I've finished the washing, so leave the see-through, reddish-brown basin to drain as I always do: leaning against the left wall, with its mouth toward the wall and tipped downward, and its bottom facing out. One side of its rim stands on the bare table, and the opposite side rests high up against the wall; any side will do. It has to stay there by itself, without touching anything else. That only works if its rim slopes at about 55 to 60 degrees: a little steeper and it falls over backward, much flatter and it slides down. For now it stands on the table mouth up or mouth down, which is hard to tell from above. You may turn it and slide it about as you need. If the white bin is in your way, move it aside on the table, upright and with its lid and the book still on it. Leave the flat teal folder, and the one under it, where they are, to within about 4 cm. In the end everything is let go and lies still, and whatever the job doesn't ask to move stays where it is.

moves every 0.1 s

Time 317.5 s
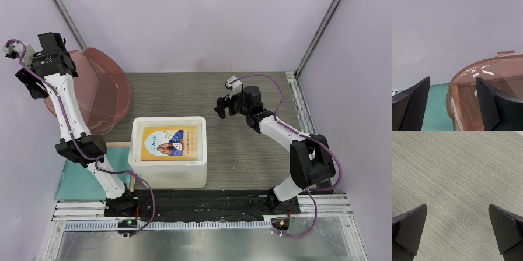C560 R528700402442539572578500563089 L360644377408539506512511599060

L505488491502500502500
L505490494
L502494497
hold
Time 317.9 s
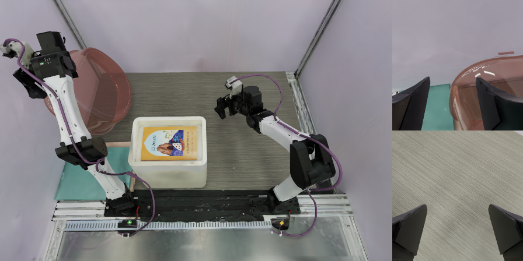C560 R528700402442539572578500563089 L361640374407537508512508599060

L499504503
L499505504
L499505504
L499504504
L499504504
L499504504
L499504504
L499504504
L499504503
L500502502
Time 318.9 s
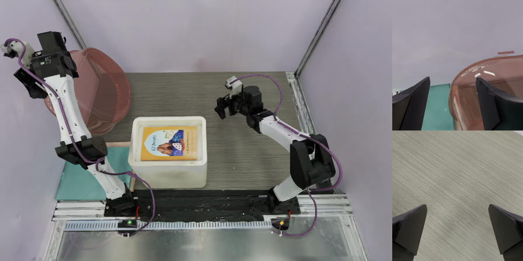C560 R528700402442539572578500563089 L361641375408537508512509599060

hold
hold
hold
hold
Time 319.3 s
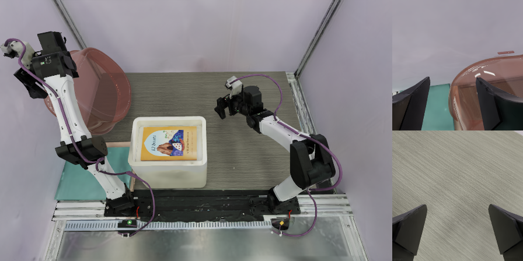C560 R528700402442539572578500563089 L361641375408537508512509599060

hold
hold
hold
hold
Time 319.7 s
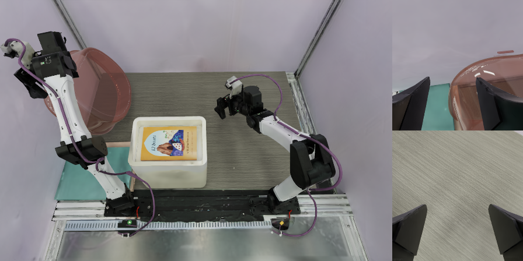C560 R528700402442539572578500563089 L361641375408538508512509599060

hold
hold
hold
hold
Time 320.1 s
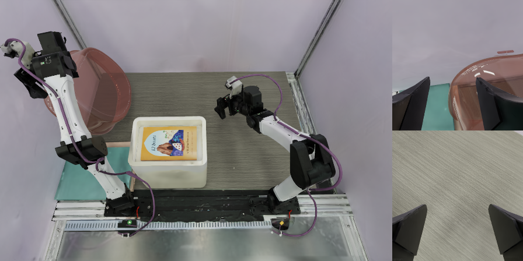C560 R528700402442539572578500563089 L361641375408538508512509599060

hold
hold
hold
hold
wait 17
done
